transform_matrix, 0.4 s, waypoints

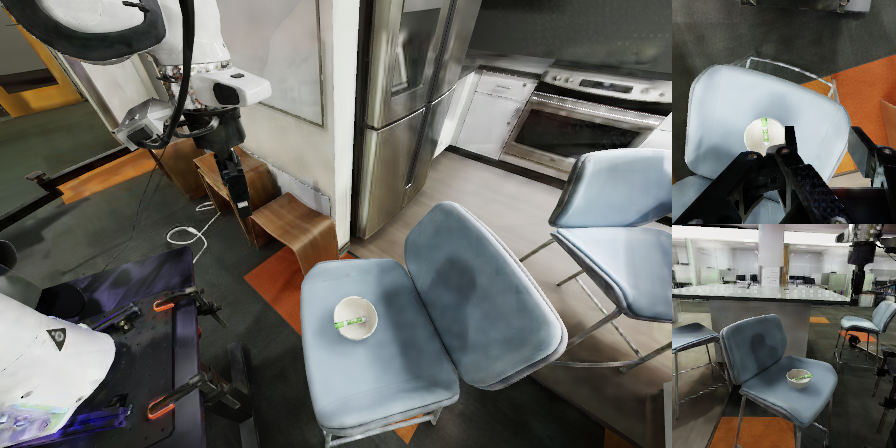R 382 56 486, -4 -13 -99, -5 99 -12, 46. Camera 393 -323 773, 30 64 -71, 90 -44 -1
matrix: -0.998 -0.053 -0.039 0.382 -0.048 0.991 -0.125 0.056 0.046 -0.123 -0.991 0.486; gripper: 0.046

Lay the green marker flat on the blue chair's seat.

matrix: -0.980 -0.045 -0.196 0.469 -0.030 0.996 -0.081 0.006 0.199 -0.074 -0.977 0.353
